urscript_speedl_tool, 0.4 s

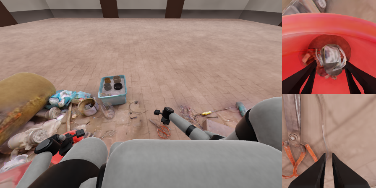R 208 735 371, 0 100 -1, 54 0 84, 13. L -449 671 167, 0 100 1, 64 0 -77, 56. Base. Camera 751, 0 71 70, 100 0 0

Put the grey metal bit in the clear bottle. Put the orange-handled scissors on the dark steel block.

speedl(in_tool([-0.003, 0.004, -0.005, -0.01, 0.00, 0.01]), a=5) # right
rq_move(216) # right
speedl(in_tool([-0.005, 0.004, -0.007, -0.04, -0.01, 0.00]), a=5) # left
rq_move(91) # left
set_base([0.000, 0.000, 0.000])
